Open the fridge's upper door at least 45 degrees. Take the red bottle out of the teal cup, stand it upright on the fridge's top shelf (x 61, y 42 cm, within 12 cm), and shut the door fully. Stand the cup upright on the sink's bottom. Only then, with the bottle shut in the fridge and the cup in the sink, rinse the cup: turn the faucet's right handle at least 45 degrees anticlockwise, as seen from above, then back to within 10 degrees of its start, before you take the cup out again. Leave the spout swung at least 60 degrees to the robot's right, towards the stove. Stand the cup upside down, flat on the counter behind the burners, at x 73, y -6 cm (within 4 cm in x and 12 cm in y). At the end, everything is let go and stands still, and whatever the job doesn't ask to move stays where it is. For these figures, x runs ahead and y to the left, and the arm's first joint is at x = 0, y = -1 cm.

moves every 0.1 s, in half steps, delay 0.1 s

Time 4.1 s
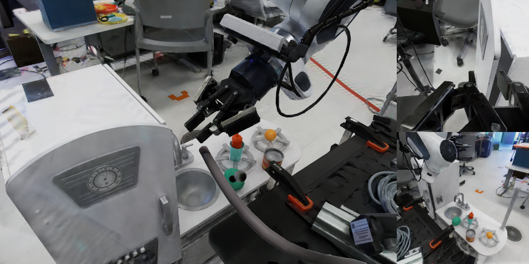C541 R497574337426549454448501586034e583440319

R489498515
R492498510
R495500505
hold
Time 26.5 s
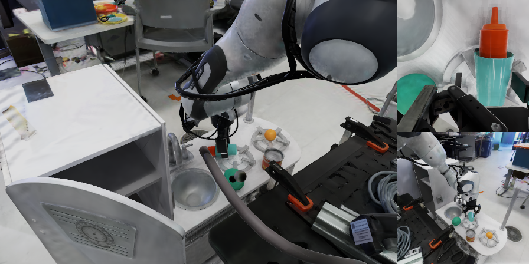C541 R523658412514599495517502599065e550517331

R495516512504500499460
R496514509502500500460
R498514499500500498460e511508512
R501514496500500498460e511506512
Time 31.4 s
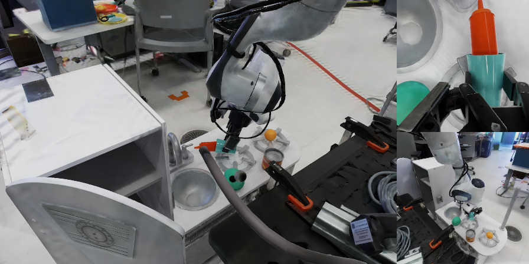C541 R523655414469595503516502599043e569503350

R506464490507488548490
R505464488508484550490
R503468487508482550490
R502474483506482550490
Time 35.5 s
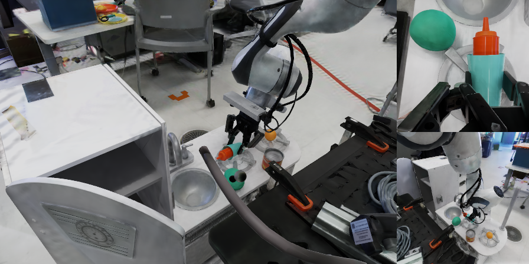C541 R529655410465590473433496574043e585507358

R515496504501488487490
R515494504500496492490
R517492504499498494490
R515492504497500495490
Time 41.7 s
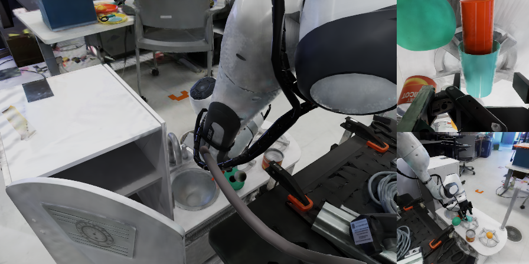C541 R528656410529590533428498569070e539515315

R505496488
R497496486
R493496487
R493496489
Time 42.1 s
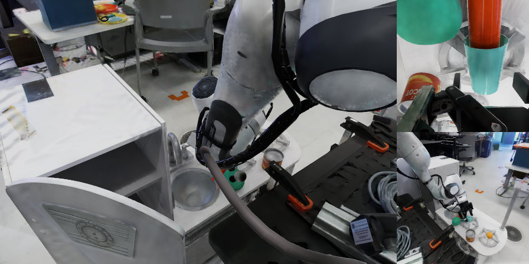C541 R530656409530590531428500570070e540514316

R496496493
R501498498
hold
R502502501
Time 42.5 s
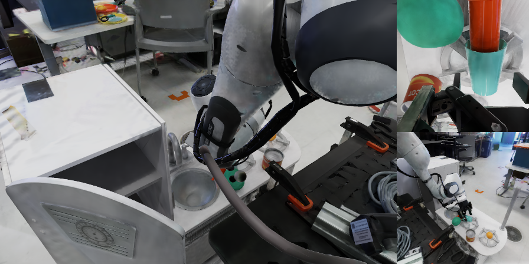C541 R529655408529591530428500569070e540513315

R500504502
R499504502
R499502502
R499502504
R499502504
R499502502
R497502503
R497502503
R497502503
R491508496502496501500
R484512492502492501500
R481518488504490499494
R483522488504488499494
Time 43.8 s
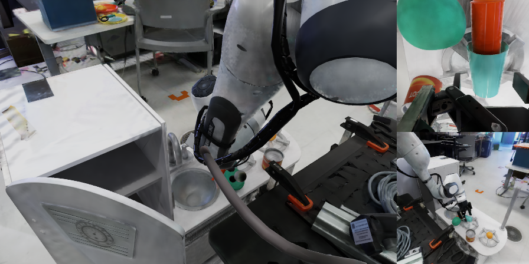C541 R529656407529591530427500568069e540513315

R488524495504490499495
R497526503506492499500
R502522508506496499500
R501518512506496499500
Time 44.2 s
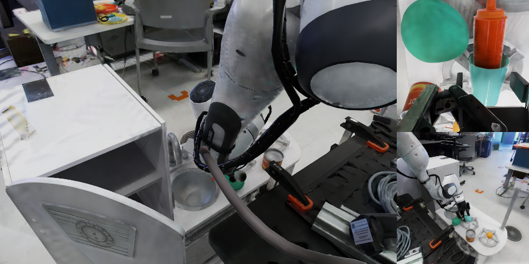C541 R527658405528591531425501566063e539514315

R499514513506496499500
R499510513
R499508513
R499508513
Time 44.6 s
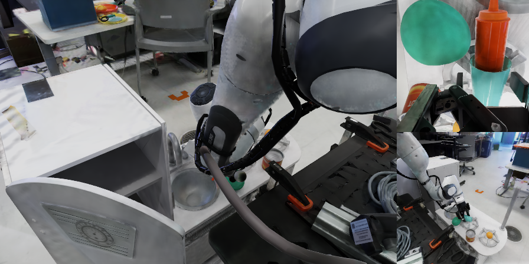C541 R527659405528591531424501566063e539515315

R501508512
R502506510
R501502506
hold
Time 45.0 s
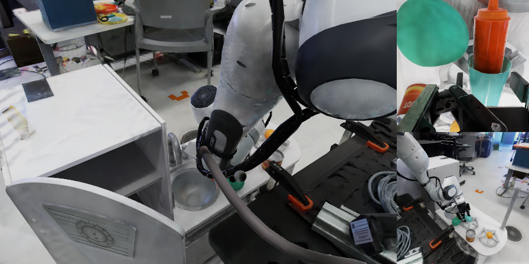C541 R527660406528590533423500564063e540517315

R498496500e500494502
R498496499e501492504
R500496498
R501496498
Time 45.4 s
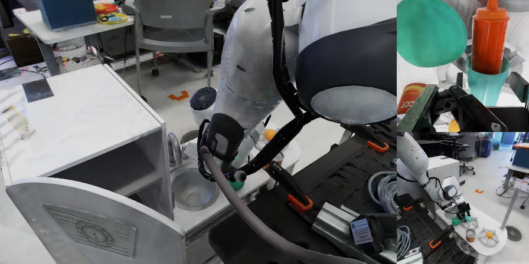C541 R527660406528590534423500564063e540517314

R501496498
R501496498
R501496498
R501496498
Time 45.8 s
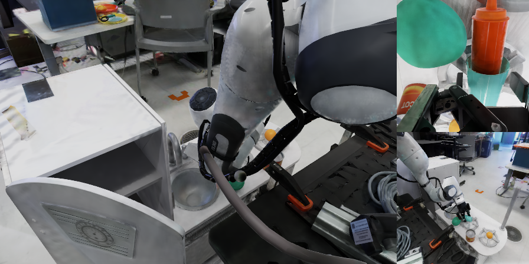C541 R527660406528590534423499564063e540517314

R501496498
R501496496
R501498494
R500500492
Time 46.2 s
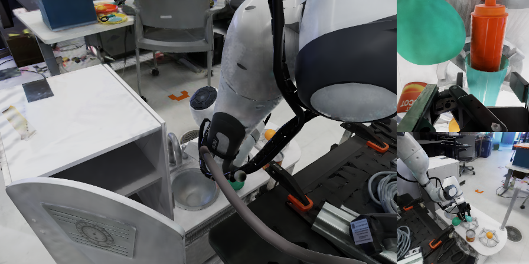C541 R527660407528590534423499564063e540517315

R500502492
R502502493
R503500495
hold
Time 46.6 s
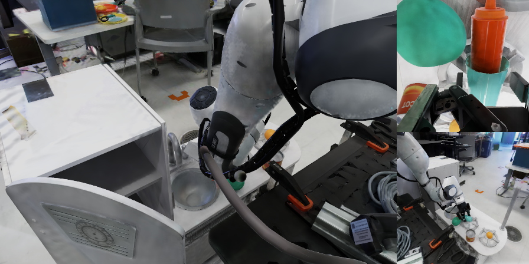C541 R527660406528590534424499565063e540517315

hold
hold
hold
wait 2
R498500500500500500460
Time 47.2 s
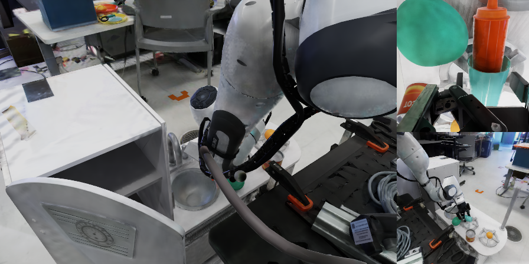C541 R527660406528590533424500565063e540516315

R498500500500500500460
R498500500500500500460
R498500500498500500460
R500502500498500500460
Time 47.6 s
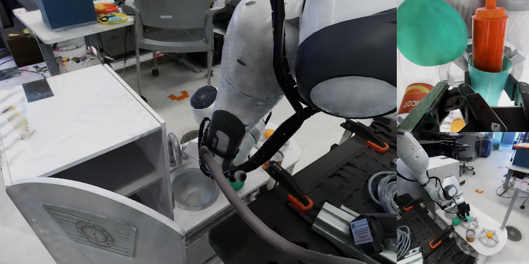C541 R527660406528590533424500565045e540516315

R500502500500500500460
R500500500500500500460
R500502500
R500502500
R500502500
R500502500
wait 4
R498500500493500506490
R498498500484500512490
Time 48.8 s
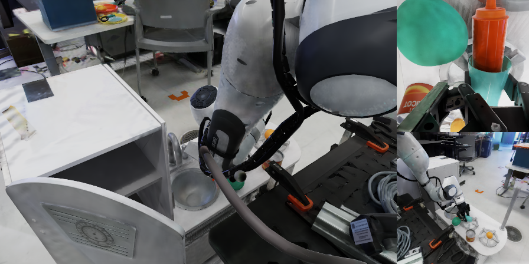C541 R527660406528590533424500565045e540515316

R498496499478500520490
R498492500475502523490
R498490500472502527490
R498488500470502528490
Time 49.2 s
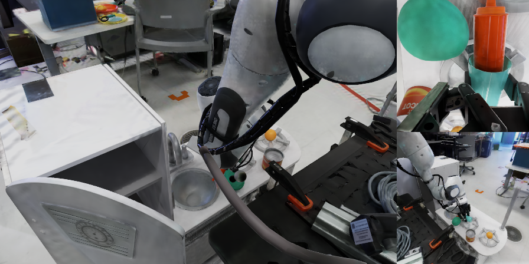C541 R527660406521595524423501564045e544511324

R500482502467500533490
R503478503463500534490
R507476502461502536490
R513474501459504535490
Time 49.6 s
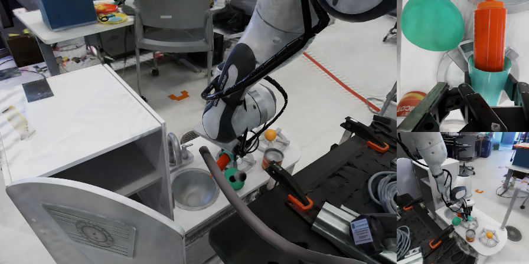C541 R527658407505600508423499564045e556505339

R512478497457508535490
R509482496458514537490
R506486492459520537490
R504490491460524539490
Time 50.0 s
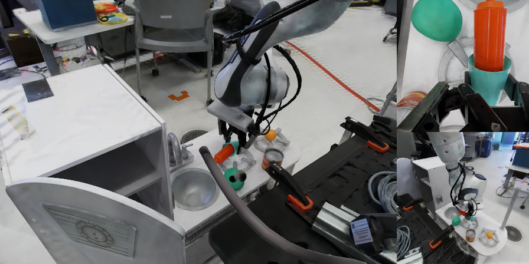C541 R529654409487598489425497567045e573500352

R503494489461528536490
R502496489461530536490
R500502492461530536490
R498508492460530539490
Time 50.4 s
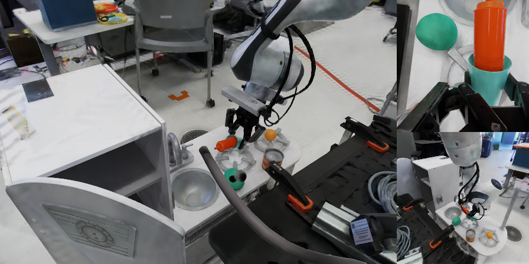C541 R530648410466591475434496575045e587500359

R498518492470524528490
R496526491479516517490
R493530487487510507490
R485530481490506502490
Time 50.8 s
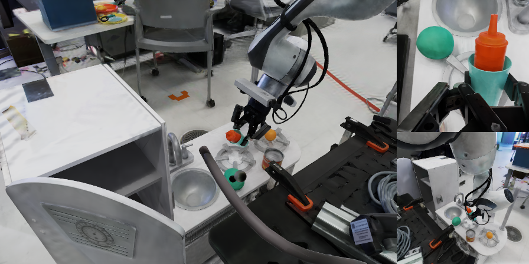C541 R532646411452582469442497582045e597504362

R483528481492504500490
R489528482492504500490
R497526486493504498490
R504522493495504497490
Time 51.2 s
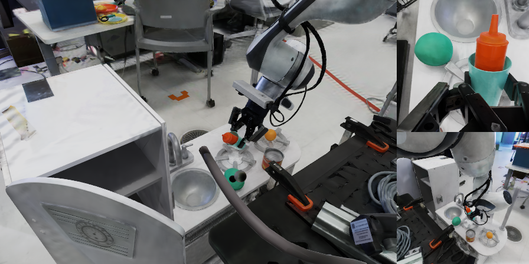C541 R529648410450580467443498582045e597506362

R510512500
R509504502
R505496503
R502494501
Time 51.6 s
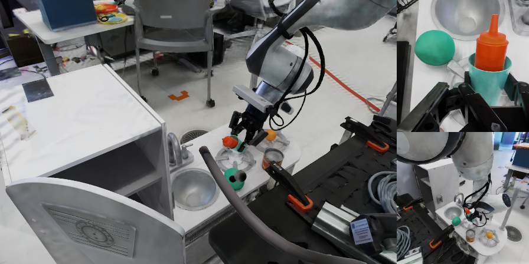C541 R530651409450580467444499583045e596508361

R500496498
R501496496
R501496496
R503496497
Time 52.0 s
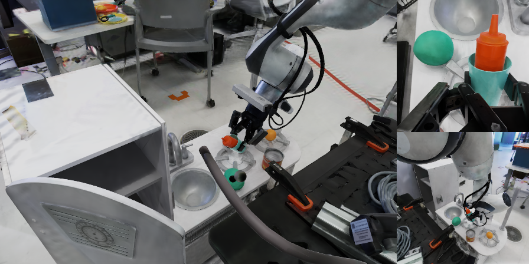C541 R529651409450580467444500583045e596508361

R503496497
R504496499
R503496497
R501496498
R501496498
R501496498
R501496496
R503498495
R503498495
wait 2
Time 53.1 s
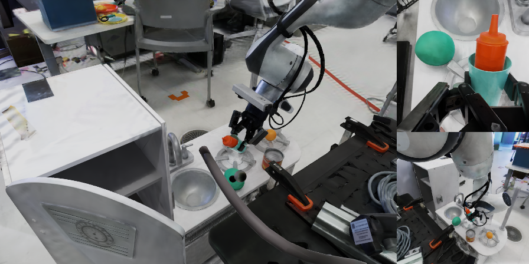C541 R529650409450580467444500583045e596508361

hold
hold
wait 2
R501506504512496489490
R503510505521492476490
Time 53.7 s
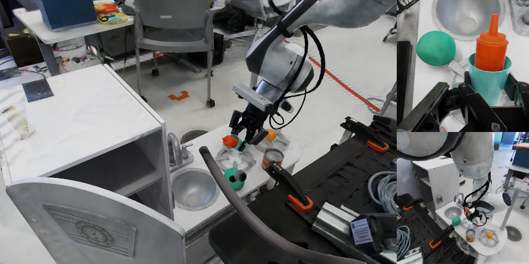C541 R530650409451580467444500583045e595507361

R503514503530486464490
R502514500535484457490
R500512498536482454490
R502510500536482454490
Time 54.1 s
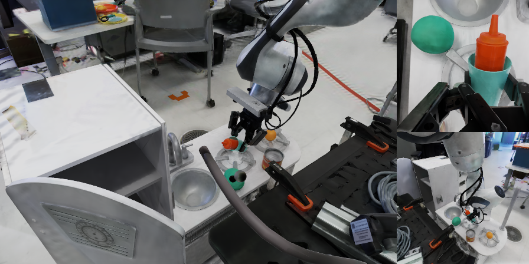C541 R531652410464590476441498581045e587503359

R506510501536482454490
R511512503537482456490
R509514502533484459490
R506516501532484461490
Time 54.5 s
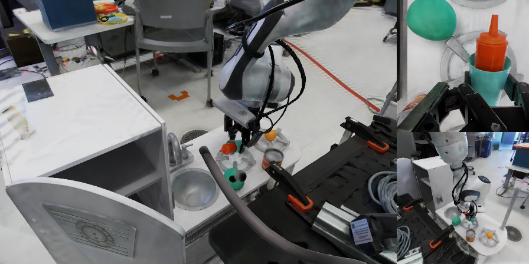C541 R531654411486599491435498576045e572500351

R502520501528484464490
R500524502527484469490
R496532501521486476490
R494538501517488484490
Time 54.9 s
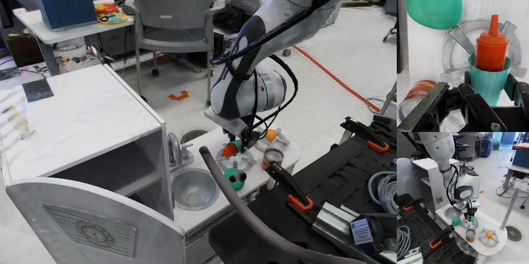C541 R533654411504600504431500572045e559500343

R494542501510490489490
R495542505507492494490
R491536506505492497490
R485532508504492499490
